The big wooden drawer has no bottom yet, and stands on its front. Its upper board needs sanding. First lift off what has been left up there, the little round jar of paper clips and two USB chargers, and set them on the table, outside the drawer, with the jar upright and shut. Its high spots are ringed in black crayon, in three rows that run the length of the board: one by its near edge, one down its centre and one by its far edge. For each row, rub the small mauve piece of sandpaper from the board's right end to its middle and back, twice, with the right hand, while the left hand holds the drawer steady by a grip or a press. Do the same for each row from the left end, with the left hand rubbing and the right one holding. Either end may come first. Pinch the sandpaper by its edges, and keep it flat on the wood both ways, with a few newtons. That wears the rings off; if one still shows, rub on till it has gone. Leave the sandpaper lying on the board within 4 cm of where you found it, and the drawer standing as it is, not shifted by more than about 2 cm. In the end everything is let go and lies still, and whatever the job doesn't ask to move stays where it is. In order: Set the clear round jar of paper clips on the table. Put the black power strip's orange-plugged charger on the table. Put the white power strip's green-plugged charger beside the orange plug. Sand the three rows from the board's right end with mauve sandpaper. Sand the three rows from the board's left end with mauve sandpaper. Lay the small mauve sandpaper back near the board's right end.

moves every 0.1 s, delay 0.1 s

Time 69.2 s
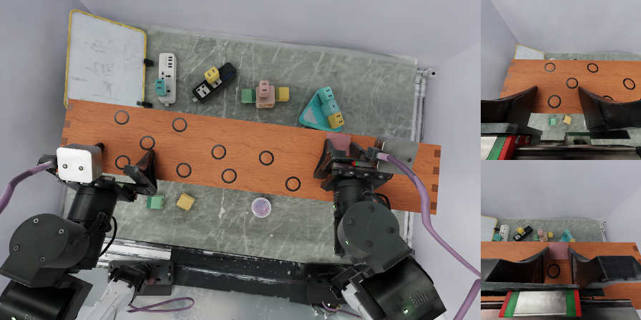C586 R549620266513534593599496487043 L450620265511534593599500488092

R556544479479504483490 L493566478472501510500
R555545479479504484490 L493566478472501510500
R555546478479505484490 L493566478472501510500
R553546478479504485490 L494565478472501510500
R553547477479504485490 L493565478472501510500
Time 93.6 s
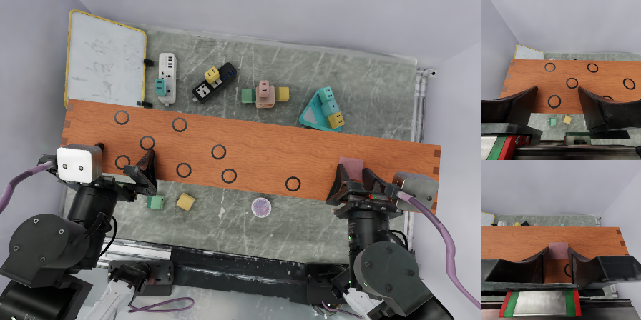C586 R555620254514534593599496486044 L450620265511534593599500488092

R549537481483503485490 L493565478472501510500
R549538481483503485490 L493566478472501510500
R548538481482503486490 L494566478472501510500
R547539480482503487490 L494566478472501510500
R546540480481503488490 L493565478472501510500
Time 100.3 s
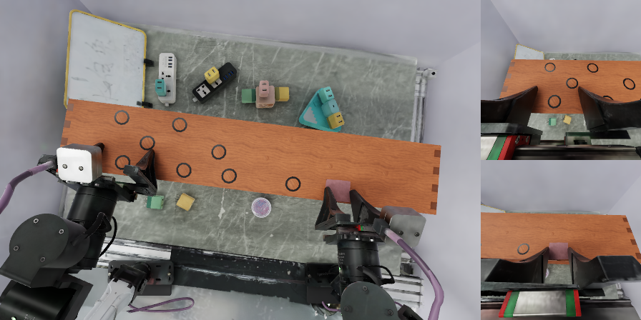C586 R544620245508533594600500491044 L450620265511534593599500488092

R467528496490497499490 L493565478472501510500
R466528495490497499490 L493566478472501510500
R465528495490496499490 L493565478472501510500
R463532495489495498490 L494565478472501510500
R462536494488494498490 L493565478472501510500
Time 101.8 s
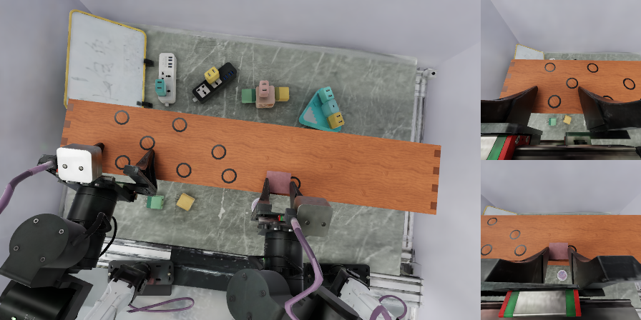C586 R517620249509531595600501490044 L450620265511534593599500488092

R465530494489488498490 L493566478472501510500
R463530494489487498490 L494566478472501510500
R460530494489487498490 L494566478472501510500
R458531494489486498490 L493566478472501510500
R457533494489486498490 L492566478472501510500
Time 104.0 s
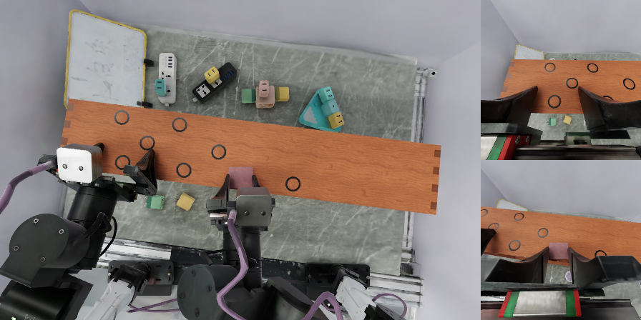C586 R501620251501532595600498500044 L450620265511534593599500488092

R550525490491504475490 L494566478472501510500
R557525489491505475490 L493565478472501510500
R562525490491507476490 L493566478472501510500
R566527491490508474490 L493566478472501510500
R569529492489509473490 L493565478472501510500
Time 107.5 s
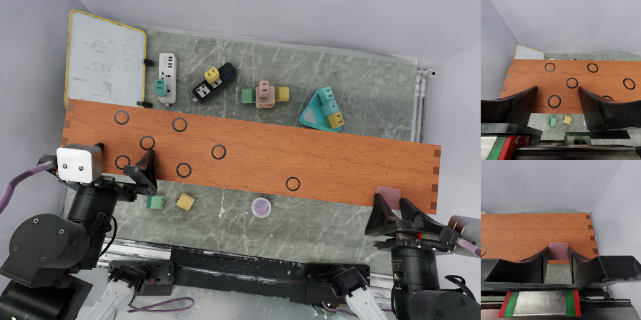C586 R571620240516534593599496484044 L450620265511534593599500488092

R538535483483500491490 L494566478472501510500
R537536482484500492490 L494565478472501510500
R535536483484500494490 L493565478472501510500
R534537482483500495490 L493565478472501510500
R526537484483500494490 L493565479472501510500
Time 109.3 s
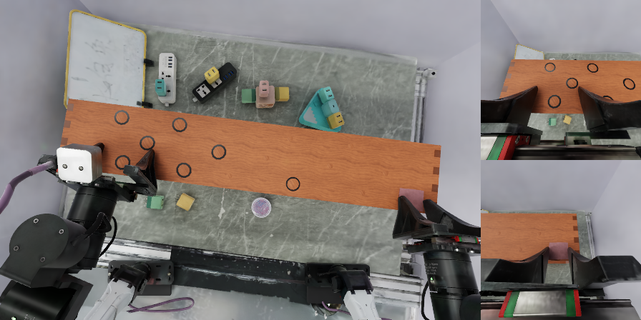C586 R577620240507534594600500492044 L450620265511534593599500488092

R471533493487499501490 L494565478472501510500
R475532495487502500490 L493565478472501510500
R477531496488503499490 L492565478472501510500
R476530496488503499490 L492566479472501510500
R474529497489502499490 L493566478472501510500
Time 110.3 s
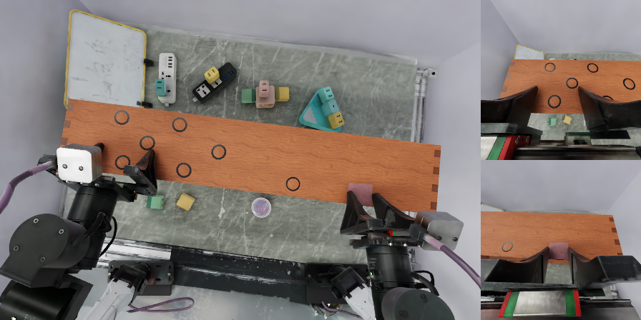C586 R555620243506533594600502493044 L450620265511534593599500488092

R472525498491500498490 L493566478472501510500
R471524498491499498490 L493566478472501510500
R471524498491499498490 L493565478472501510500
R469523497491499499490 L493566478472501510500
R470523497492499499490 L493565478472501510500
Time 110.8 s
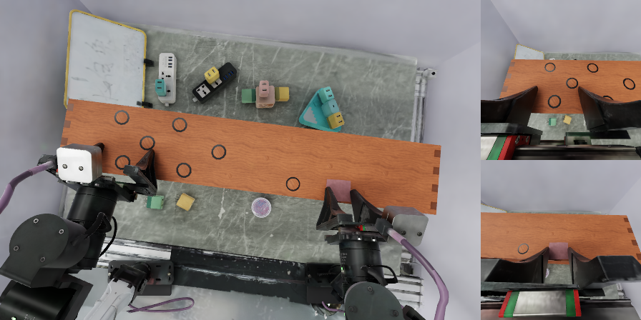C586 R544620245507533594600501492044 L450620265511534593599500488092

R470522497492499499490 L493565478472501510500
R471522496492498499490 L493566478472501510500
R470521496492498500490 L493566478472501510500
R468525496491497499490 L493565478472501510500
R466528495490496499490 L493565478472501510500
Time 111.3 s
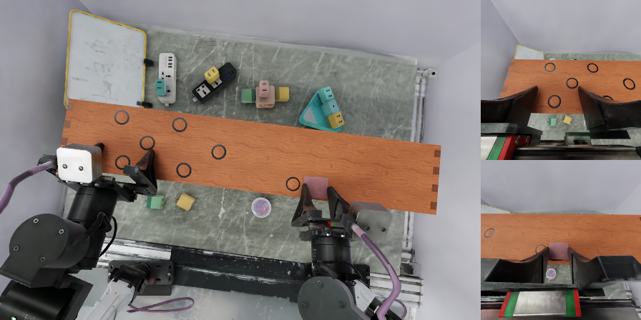C586 R534620246508533594600502491044 L450620265511534593599500488092

R465530495490496498490 L493566478472501510500
R465530494490495498490 L493566478472501510500
R466530494490495497490 L494565478472501510500
R468530494489495496490 L494565478472501510500
R468531494489494496490 L493566478472501510500
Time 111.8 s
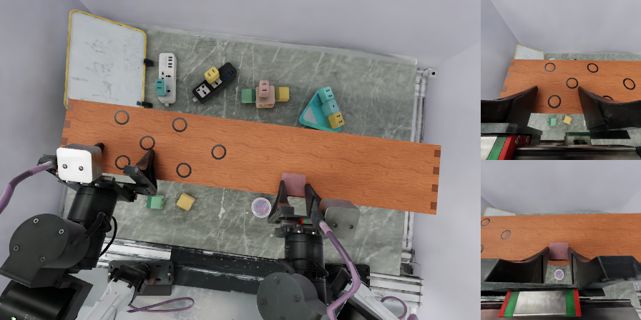C586 R524619248509532594599504489044 L450620265511534593599500488092

R467532493489492496490 L492566479472501510500
R466533493489491497490 L493565479472501510500
R464534493488489497490 L493566478472501510500
R463530494489489498490 L494566478472501510500
R466526495491489499490 L494566478472501510500
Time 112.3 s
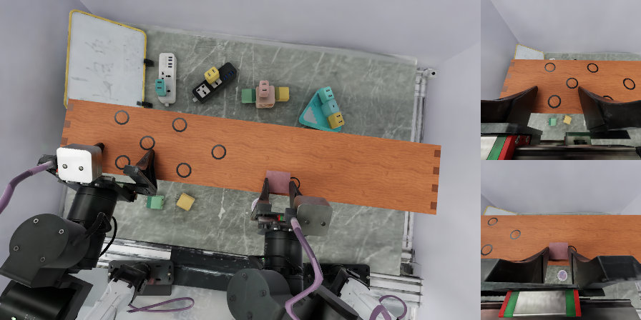C586 R516620249508532595600501491044 L450620265511534593599500488092

R468524495491489499490 L493565478472501510500
R466523495491489499490 L493565479472501510500
R462524496491488499490 L492566479472501510500
R461524496491488499490 L493566478472501510500
R461527495491488498490 L494566478472501510500
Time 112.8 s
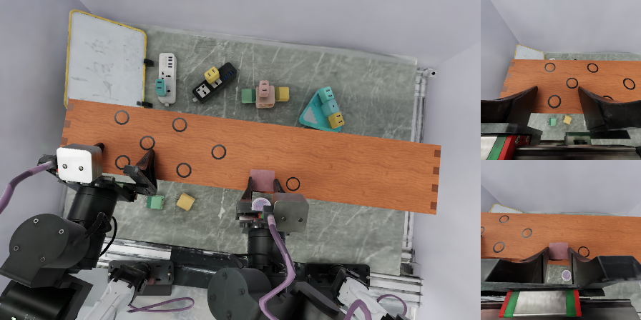C586 R510620250504532595600502495044 L450620265511534593599500488092

R459529494490487498490 L494565478472501510500
R457534493489486497490 L493565478472501510500
R455538493488486496490 L493566479472501510500
R461538492488487496490 L493565478472501510500
R468538492488488496490 L493566478472501510500
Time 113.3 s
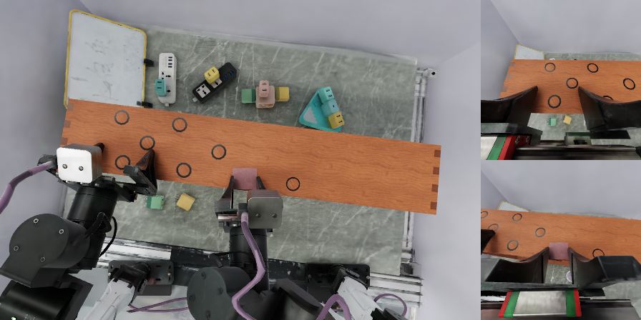C586 R501620251499532595600502500044 L450620265511534593599500488092

R476538491488489496490 L493565478472501510500
R477538491488490496490 L493565478472501510500
R477538491488490496490 L493565478472501510500
R477538491488490496490 L494565478472501510500
R477538491488490496490 L493565478472501510500
R477538491488490496490 L493565478472501510500
R503534494489495482490 L493565479472501510500
R529530497489500468490 L493565478472501510500
R535527496490502470490 L493566478472501510500
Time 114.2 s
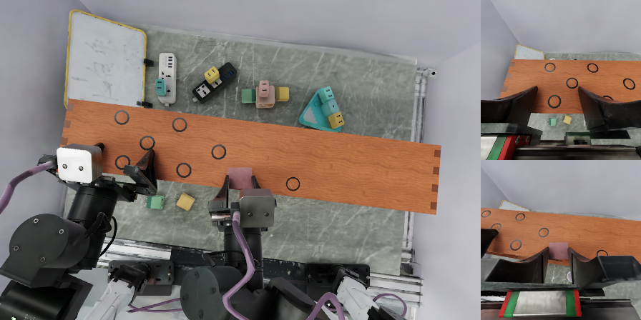C586 R501620251500532595600499501044 L450620265511534593599500488092

R540523496492503474490 L493566478472501510500
R545522493492504477490 L494565478472501510500
R552521492493505478490 L494566478472501510500
R559521491493506478490 L493566478472501510500
R563521492493508478490 L492565479472501510500
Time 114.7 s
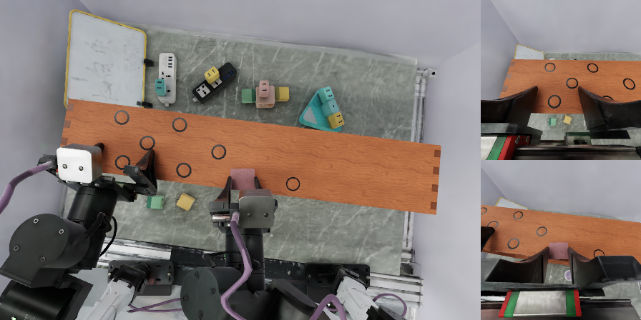C586 R504620249500533594600498500044 L450620265511534593599500488092

R566523493492509476490 L492566479472501510500
R567526494491510475490 L493566478472501510500
R568526493490511474490 L494565478472501510500
R569527493490512474490 L494566478472501510500
R569526492490511474490 L494565478472501510500
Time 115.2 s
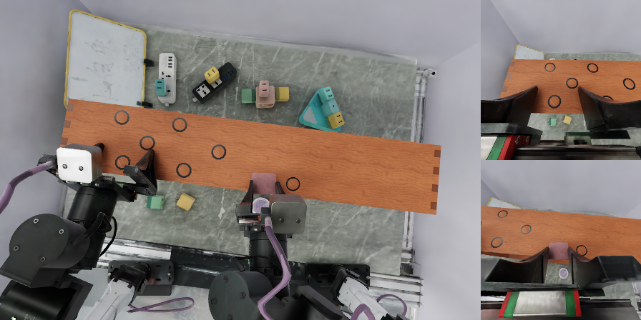C586 R514620248505534594600497496044 L450620265511534593599500488092

R568526491491510474490 L493566479472501510500
R569526491490509474490 L492566479472501510500
R568526490490508474490 L492566479472501510500
R568526491490507474490 L494565478472501510500
R567526490490506475490 L494565478472501510500
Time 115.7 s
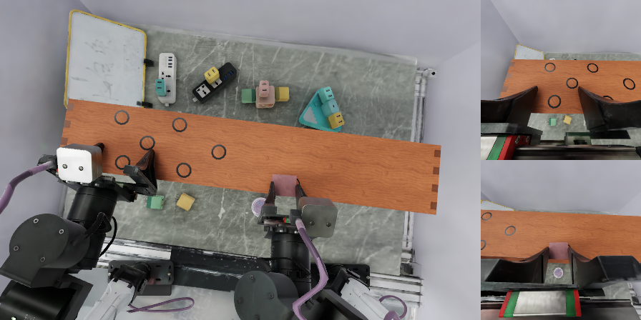C586 R524620247510534594600497491044 L450620265511534593599500488092

R562523491491505478490 L494566478472501510500
R556520492492504481490 L492565478472501510500
R554521492491503482490 L493566478472501510500
R555522491490503482490 L493566478472501510500
R553521490490502483490 L494566478472501510500
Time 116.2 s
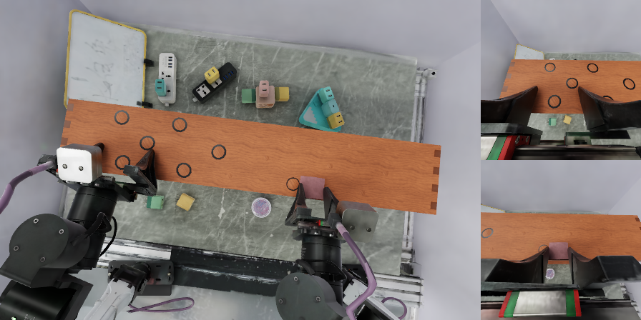C586 R536620246513534593599496487044 L450620265511534593599500488092

R553522489490502483490 L493565478472501510500
R552522488490502483490 L493565478472501510500
R551522487490502483490 L493565479472501510500
R551523487490502484490 L493566478472501510500
R550524486489502484490 L493565478472501510500
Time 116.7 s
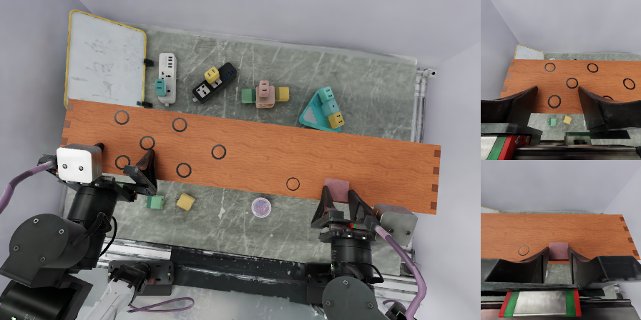C586 R547620244514534593599496487044 L450620265511534593599500488092

R550524486489502485490 L493566478472501510500
R549525486488502485490 L493566478472501510500
R547526486488501485490 L493566478472501510500
R546527485488501486490 L494566478472501510500
R544528485488501487490 L494566478472501510500
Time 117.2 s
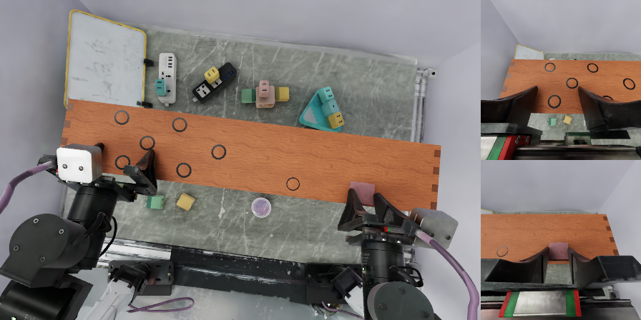C586 R559620243515534593599496485044 L450620265511534593599500488092

R544528485487501487490 L493566478472501510500
R543529485486501488490 L492566479472501510500
R542531485486501488490 L492566479472501510500
R540532484485501489490 L493565478472501510500
R539533484485500490490 L494566478472501510500
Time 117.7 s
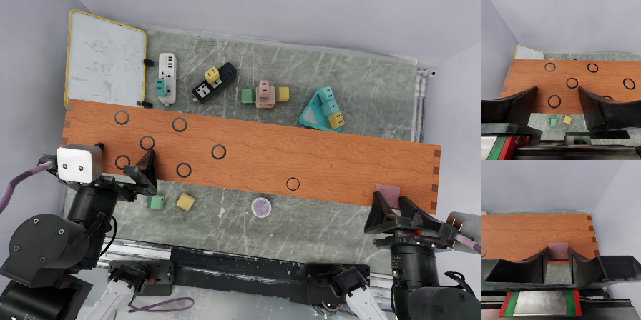C586 R571620241516534593599497484043 L450620265511534593599500488092

R538532484485500491490 L494565478472501510500
R536531484486500493490 L494566478472501510500
R533531485486499494490 L493566478472501510500
R532531486486499495490 L493566479472501510500
R524531486486499495490 L492566479472501510500
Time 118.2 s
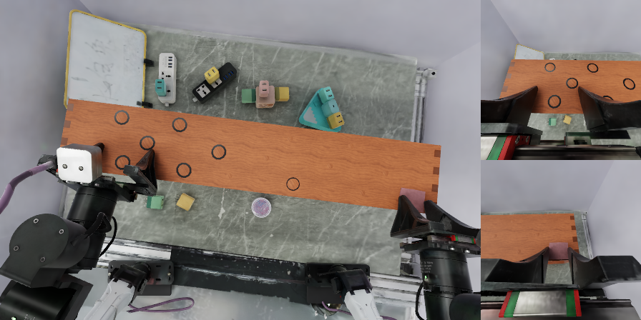C586 R583620239517534592598497483043 L450620265511534593599500488092

R515531487486499495490 L493566478472501510500
R508531487486499495490 L494565478472501510500
R508531486487500495490 L494566478472501510500
R508531486487501496490 L493565478472501510500
R508531486487501496490 L492566479472501510500
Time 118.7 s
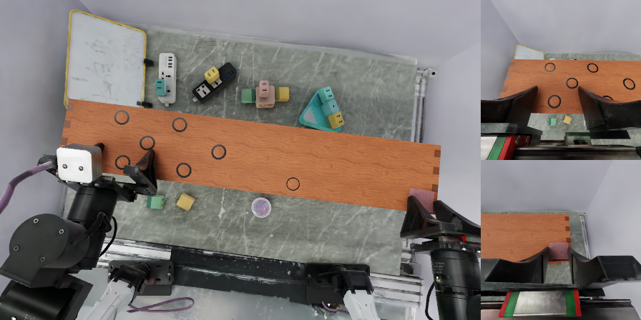C586 R584620239516534593599495485044 L450620265511534593599500488092

R508530487486502497490 L493566479472501510500
R508530487486502497490 L494566478472501510500
R508530487486503497490 L494566478472501510500
R501504493496500501490 L493566478472501510500
R495479499506497504490 L492565479472501510500
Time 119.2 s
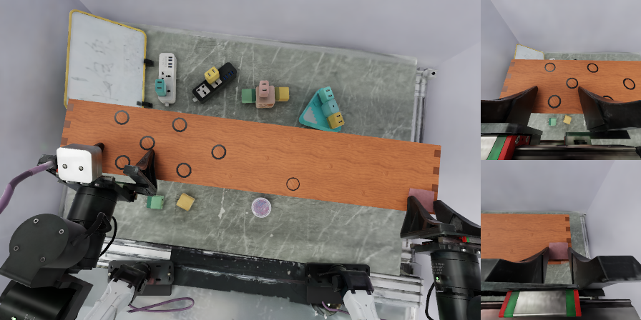C586 R584620239515533593599495486044 L450620265511534593599500488092

R497479497505502504490 L493566479472501510500
R500478495504508504490 L494565478472501510500
R491476496505511503490 L494566478472501510500
R483474497507512502490 L493565478472501510500
R474477499507512501490 L493565479472501510500
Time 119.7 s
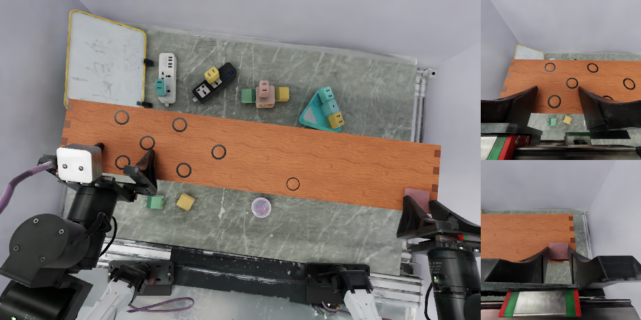C586 R578618240513537592599497487044 L450620265511534593599500488092

R473480499507513502490 L493565478472501510500
R469481500507513502490 L493565478472501510500
R464483501507513503490 L493565478472501510500
R451482502506511503490 L493566478472501510500
R441483505506510503490 L493566478472501510500
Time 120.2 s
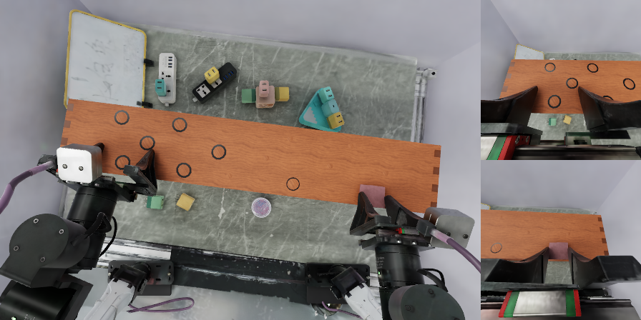C586 R555619242512539591599493490044 L450620265511534593599500488092

R439481507506508505490 L493566478472501510500
R444481507507506507490 L493566478472501510500
R462481507508506509490 L494565478472501510500
R474483505509505510490 L493566478472501510500
R490488503508505509490 L493566478472501510500
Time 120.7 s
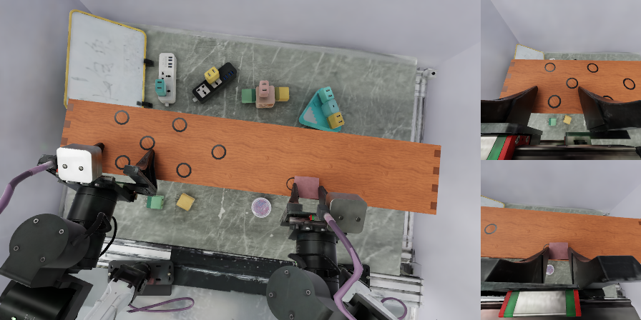C586 R529619247511539592599493491044 L450620265511534593599500488092

R496493502507504508490 L493566479472501510500
R502497502506504505490 L493566478472501510500
R506500500504504502490 L493566478472501510500
R507503498502503501490 L493565478472501510500
R507506498501502499490 L494566478472501510500
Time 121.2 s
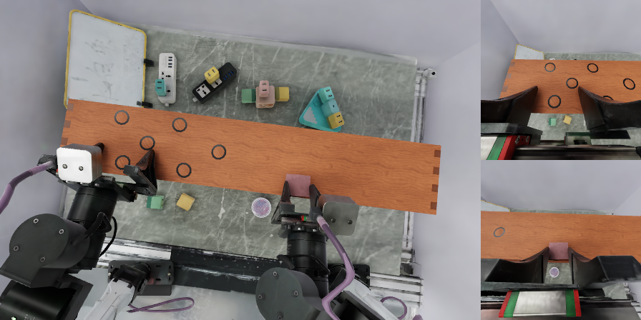C586 R527619247510536593599497490044 L450620265511534593599500488092

R507509498499502498490 L494565478472501510500
R506513497497501496490 L493565478472501510500
R506514497496501494490 L492565479472501510500
R507516497496501494490 L492565478472501510500
R506516497496501494490 L494565478472501510500
R506515497496501494490 L494566478472501510500
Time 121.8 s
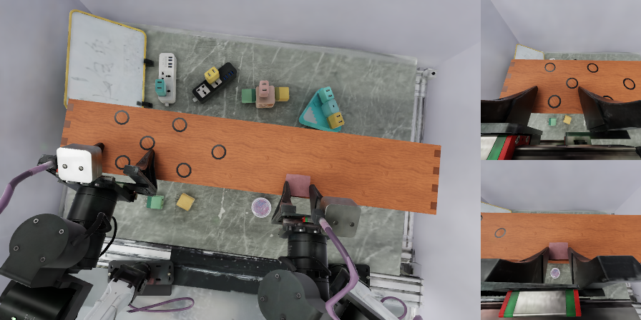C586 R527619247510534593599499490044 L450620265511534593599500488092

R506515497495501493490 L494566478472501510500
R506515497495501493490 L492565479472501510500
R506515497495501493490 L492566479472501510500
R507515497495501493490 L493566478472501510500
R506515497495501493490 L494565478472501510500
R506515497495501493490 L494566478472501510500
R506515497495501493490 L493565478472501510500
R506515497495501493490 L493566479472501510500
R506515497495501493490 L493565478472501510500
R506515497495501493490 L493566478472501510500
R506515497495501493490 L493565478472501510500
R507515497495501493490 L493565478472501510500
R494531495491497493490 L493566478472501510500
R482546493486494493490 L494565478472501510500
R469546493486492497490 L493566478472501510500
R457546494486491500490 L493566478472501510500
R455542493487490501490 L493565478472501510500
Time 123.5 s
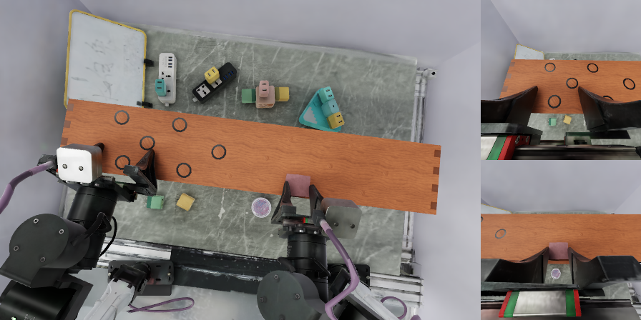C586 R527619247511533594599500488044 L450620265511534593599500488092

R451542493487489500490 L493566478472501510500
R452543492486488500490 L493566478472501510500
R452543492485487500490 L493566478472501510500
R455544491485487499490 L494566478472501510500
R458544490485487498490 L494565478472501510500
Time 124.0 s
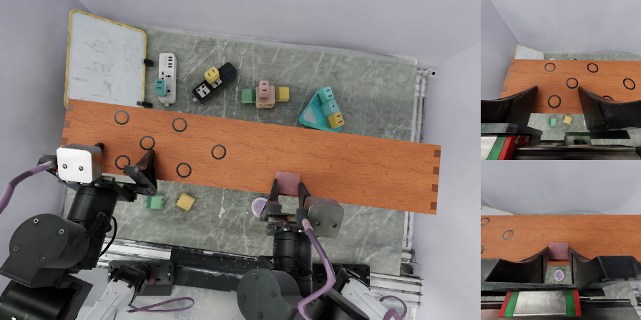C586 R521619248511532594599500488044 L450620265511534593599500488092

R488541490484492487490 L493566478472501510500
R516538490483498476490 L492566479472501510500
R535535488483501472490 L492565479472501510500
R553532486484505469490 L493566478472501510500
R557535485484504471490 L494565478472501510500
